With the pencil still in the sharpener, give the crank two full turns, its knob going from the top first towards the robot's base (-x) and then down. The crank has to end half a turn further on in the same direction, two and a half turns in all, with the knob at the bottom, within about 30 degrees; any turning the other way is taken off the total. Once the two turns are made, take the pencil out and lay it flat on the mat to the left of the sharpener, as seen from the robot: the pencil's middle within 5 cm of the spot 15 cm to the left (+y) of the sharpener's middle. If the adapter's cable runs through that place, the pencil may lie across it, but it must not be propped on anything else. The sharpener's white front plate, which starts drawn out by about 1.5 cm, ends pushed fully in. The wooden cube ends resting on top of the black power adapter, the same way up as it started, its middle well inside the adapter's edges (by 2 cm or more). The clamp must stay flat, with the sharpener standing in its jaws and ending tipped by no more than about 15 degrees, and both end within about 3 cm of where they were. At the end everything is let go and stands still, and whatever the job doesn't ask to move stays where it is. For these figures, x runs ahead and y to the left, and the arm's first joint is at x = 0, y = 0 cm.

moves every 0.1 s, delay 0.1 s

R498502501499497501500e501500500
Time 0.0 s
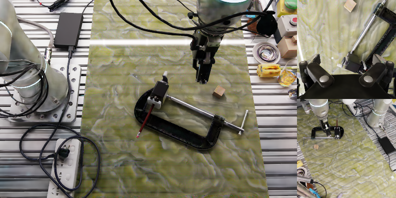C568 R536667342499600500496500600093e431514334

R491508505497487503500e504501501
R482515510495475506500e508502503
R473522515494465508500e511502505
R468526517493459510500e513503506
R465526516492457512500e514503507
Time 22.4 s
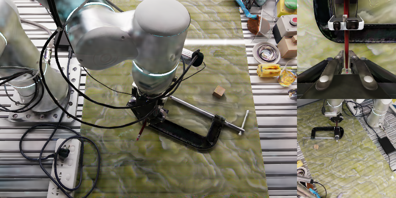C568 R499697308493599484410500543007e432514328

R491500483
R492500484
R492500485
R493500486
R492499486
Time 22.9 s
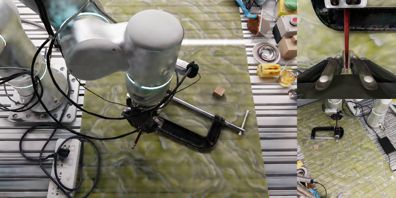C568 R495697301493598484410500543007e431514327

R492499486e493500493
R492499485e493500492
R493500487
R494501488
R493501488
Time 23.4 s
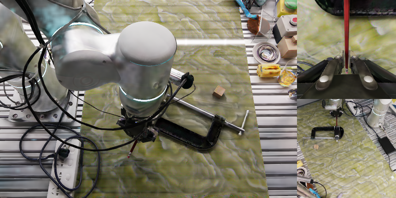C568 R492697295493598484410501543007e428514325

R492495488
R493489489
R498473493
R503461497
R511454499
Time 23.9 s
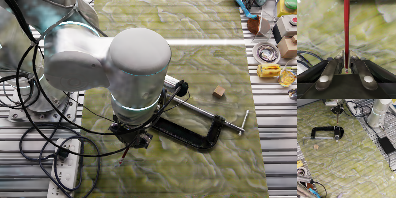C568 R487692290490598485410498544007e421513327

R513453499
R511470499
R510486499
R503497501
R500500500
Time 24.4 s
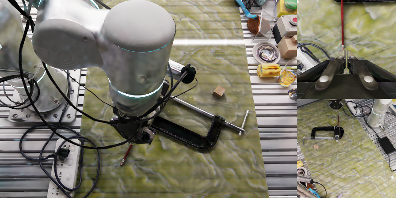C568 R490679290493598484410500544000e407512333

hold
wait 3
R500506502501500500530
R500511504502501501530
R498516505503501502528
R499516505504501501513
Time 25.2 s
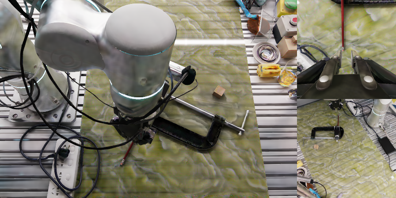C568 R490681291492599486410499544023e410512332

R500512503
R499512503502501501500
R499514504503501501500
R498516504503501501500
R499515504503501501500
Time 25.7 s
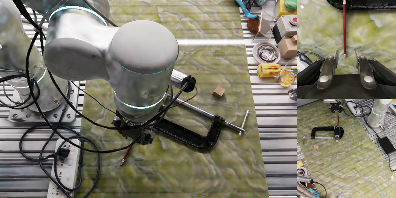C568 R490687293491599491410496544030e417512329

R499515504503501501500
R499511502
R499511502503501501500
R499513503503501501500
R500515503503502501500e515505484
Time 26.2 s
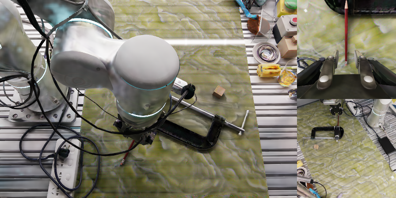C568 R490694295490599495411493545030e424513325

R500515503503501501500e515506484
R500514505503500501500
R501514505
R500515502
R498514502
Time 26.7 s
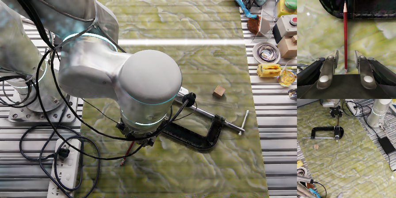C568 R491700296490599499411491545030e432516320

R495515501
R497515501
R496514500
R495509500501501501470
R496504500501501501470
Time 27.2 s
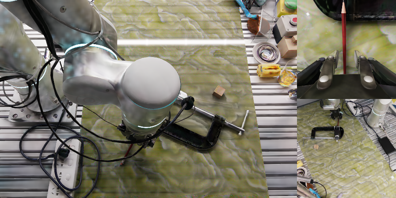C568 R491706297489599499411491545029e438518317

R499501500500501500472
R501500500500500500490
R500500500500500500493
R499500500500500500493
R500500500500500500493
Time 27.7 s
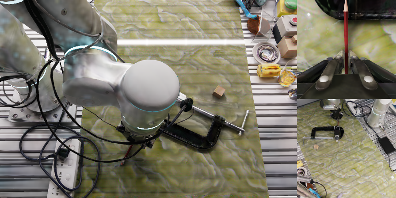C568 R490707297489599500411490545007e438518317

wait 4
R500492500
R500483500
R505472499498500499493
R508467499496499499493
R508460499493498499493
R507454500492497499493
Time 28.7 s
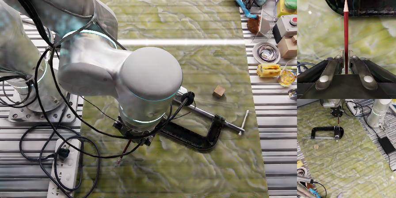C568 R488697296487599497412490546007e428515322

R508450500492496499493
R509449500491497499493
R510467500494498499493
R510485501498498498493
R503498500
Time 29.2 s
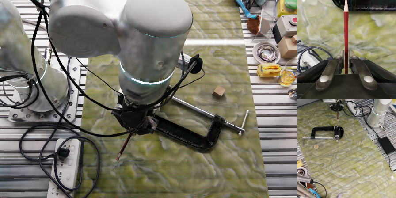C568 R490678296487598485410495544007e409512333

R500499500
hold
R504500504e502500499
R513501516e508500496
R526503534e517501494
R538504553499498499493e526501492
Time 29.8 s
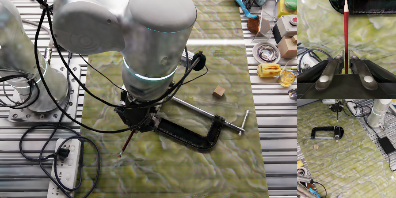C568 R492678300487598485411495545006e412512332

R544505570499497498493e533502494
R543506585499496498493e538503497
R537507595500496499493e542505501
R529508602500496499493e543506506
R520509602500497499493e541507511
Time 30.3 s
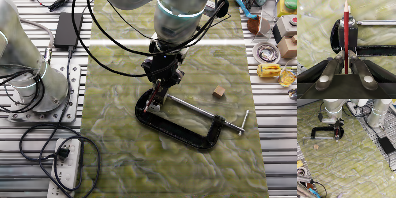C568 R509681336489598482411499546006e427513331

R510509598501496499493e537508514
R502508585501497499493e530507515
R497506566e522506514
R497503541e514504509
R499501518e507502504
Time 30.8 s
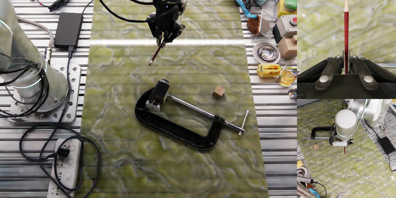C568 R511685375491598483410500545006e441516337

R501500505
hold
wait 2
R502519500e516505505
R502554500e543517516
R492567496e551522520
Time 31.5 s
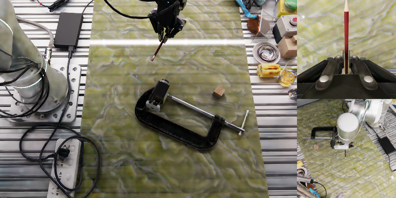C568 R515689380494599484410502544006e445518339

R483546488498500504493e532515513
R489516490
hold
hold
hold
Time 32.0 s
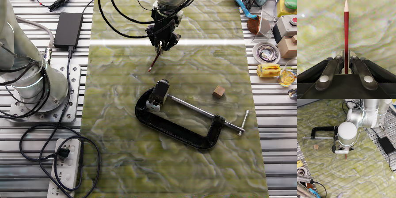C568 R511703378491598483410500544006e457523343

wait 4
R500506500
R500511500
R498514498
R496513497
R497508498499501501519
R498504499499500501519
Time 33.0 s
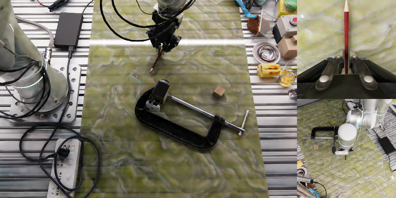C568 R512707378492598483410500543006e460524345

R499502499500500500519
R500501500500500500506
R498501498
hold
hold
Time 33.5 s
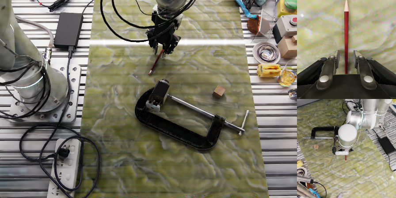C568 R511707378492598482410500543025e460524345

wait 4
R500493500
R500485500
R503463502
R505445504
R509434508502500497500
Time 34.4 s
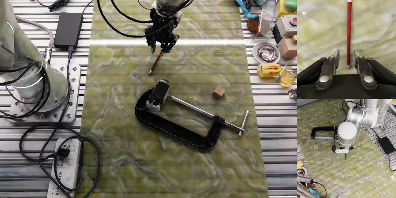C568 R509700376489598481410498544025e454522343

R510433509502500497500
R509457507501500497500
R509481506501499497500
R502497501
hold
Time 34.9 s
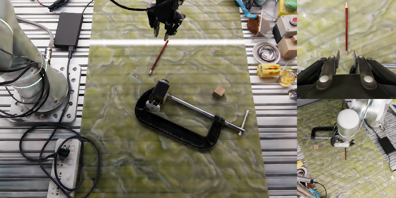C568 R511680378492598483410500544025e439515338

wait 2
R501500496e499500499
R501500487501500501500e495499497
R501502475503500501500e490498495
R502503460505501501500e485496492
R499504447506502501500e481496490
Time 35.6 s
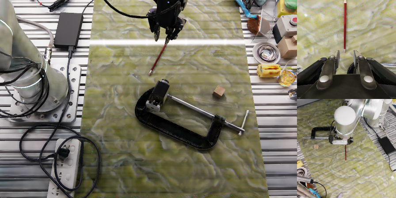C568 R512681373491599486409497541025e436515336

R497504439506503500500e477495490
R494504434506503498500e474495491
R489503432506503497500e473496493
R484503431506503497500e472496494
R482503434506503496500e474497496
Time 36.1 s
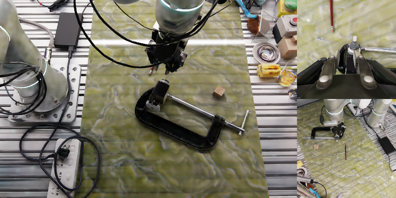C568 R511682345493600498408495540025e425513332

R482502439505504495500e476498498
R480502446503504495500e478498500
R481501455502504496500e481499502
R483501467502503497500e486499502
R490500479501502498500e491500501
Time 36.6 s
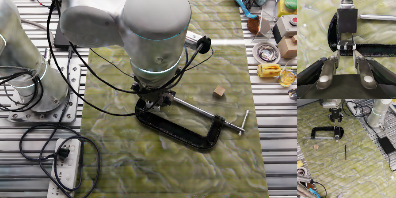C568 R504683320501600506409499541025e415512331

R496500491e496500501
R499500498
hold
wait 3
R501506500
R500512500
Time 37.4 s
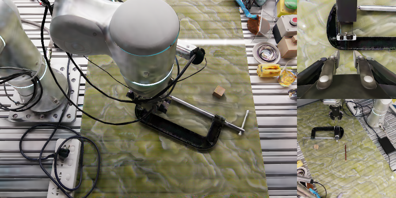C568 R503683316503600506410500543025e414512331

R497514501
R495515501
R498516501
R497515500
R496515500
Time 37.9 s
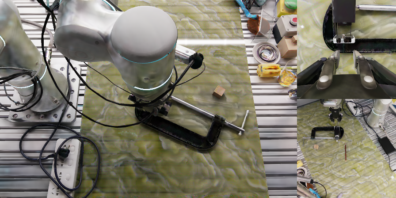C568 R503688316504600506410501543025e420512330

R497516500
R497514501
R497512504
R501509507
R502506509
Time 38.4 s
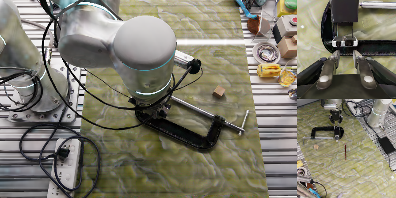C568 R503694317503600506410500543025e427513328

R502504510
R504502511
R504501511
R505501511
R506500511
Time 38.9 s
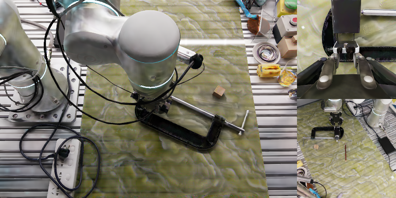C568 R504695321503600506410500544025e430514328

R506500512e502501496
R506500512e502501496
R506501512
R506501512
R505500508
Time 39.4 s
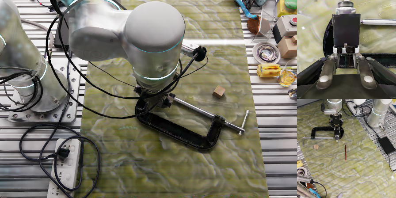C568 R506695325503600506410500544025e431514327

R503500505
R500499498
R497497493
R497497493
R504487490
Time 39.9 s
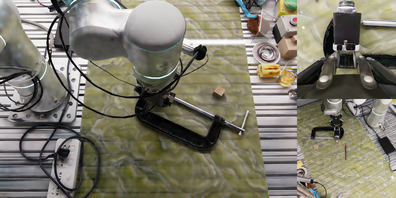C568 R506695325503600506410500543025e430514327

R508478487
R527463484500501498528
R538455484500501497528
R533468490500501497526
R520484495500501497512
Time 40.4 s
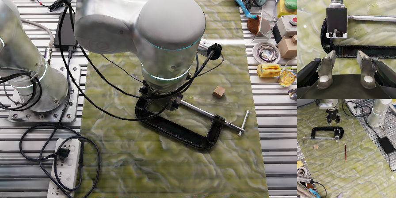C568 R512683319502600506409499542048e422513329

R503498499
hold
hold
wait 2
R507500502500500501500e507501499
R524502510499501503500e526504495
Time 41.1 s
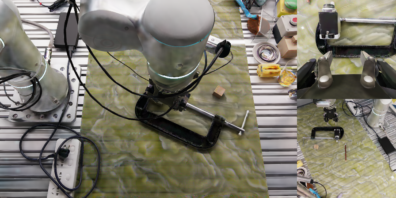C568 R515681319503600507410500543054e424513329

R548507521497501506500e552510494
R568513530495500508500e576518497
R581519535492501508500e590528507
R586525535489502507500e593537520
R583530535486502505500e588544531
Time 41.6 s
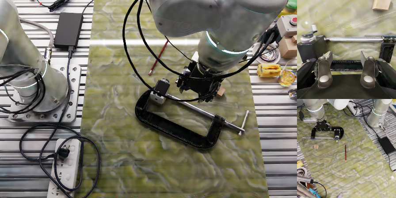C568 R538687329490599496413493548054e450520330

R574530532485502502500e574545537
R559526527487501501500e555540536
R538517518492500500500e534528526
R521507508497500499500e515513512
R508500500
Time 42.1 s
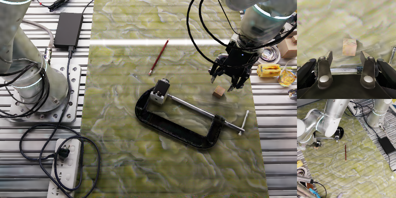C568 R563698342485596477414499552054e478537344

R503500498
hold
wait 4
R499505499
R498511498
R496515497
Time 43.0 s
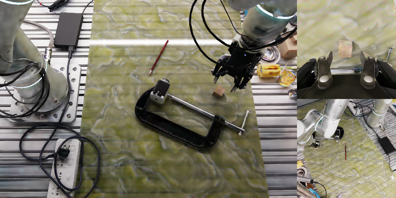C568 R565699341486596477415500552054e479538344

R494516495
R495516495
R495515495
R496510496500501501460
R497505497500501501460
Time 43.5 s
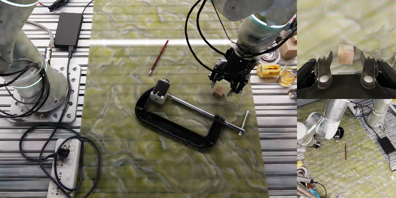C568 R564706340486596477414500552053e481540345

R500501499500501500460
R501499500500500500467
R500498500500500499469
R500497501500500499469
R499498500500500500469
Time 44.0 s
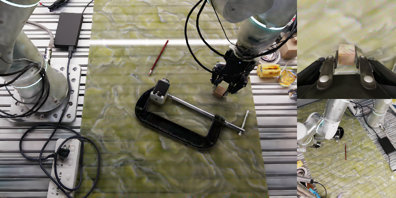C568 R563706339486596477415500552031e482541345

hold
hold
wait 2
R500492501
R500485501
R502473502
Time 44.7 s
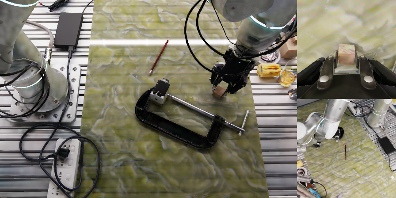C568 R562705339485596476415500552031e480540344

R503465502
R504461502
R505461502
R504476502
R504490502
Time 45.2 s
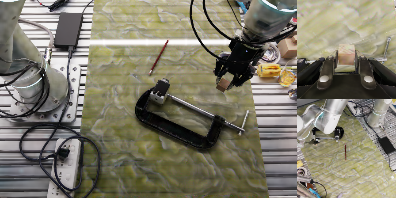C568 R563690339485596476415500552031e474534343

hold
hold
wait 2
R495501511e498499502
R482503540502499500490e493495507
R461504581504497500490e484489515
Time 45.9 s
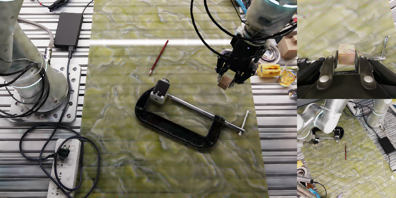C568 R562689342486596477415500553031e472532344

R435504619506494501490e474483521
R404504638506491502490e466480523
R430502587503492502490e477487514
R409502581502491503490e473486513
R378502584501495502490e463482513
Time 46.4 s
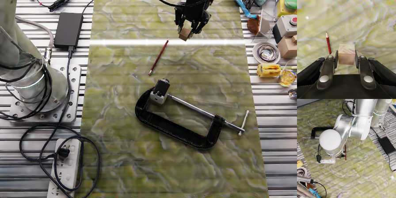C568 R531690390486598483412495548031e460525351

R400501567501491502490e471486510
R384501552500488503490e468486506
R367503533498494501490e462485502
R393502525498490501490e470488502
R393504503497489501490e470489498
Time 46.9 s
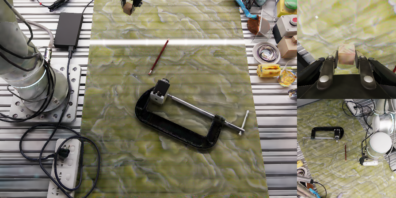C568 R476691418485597483409493540031e445519354

R393506486496495499490e467489494
R381506473495489498490e463488489
R406508461495489497490e469491487
R439507461496492496490e478494488
R466505472497495497490e486496492
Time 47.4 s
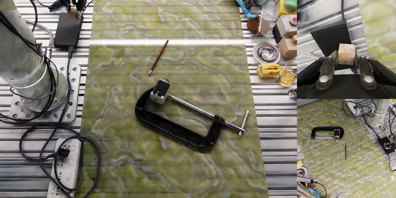C568 R429693410490596475405498532031e432514352

R486502487499497499490e494498496
R497500497
hold
hold
hold
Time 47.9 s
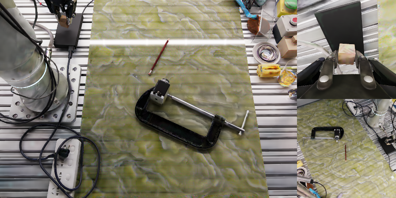C568 R423694404492596473404500528031e429514350

hold
R501505501
R500511501
R500515497
R499516495
R500510496499500500525
R499505496499500500525
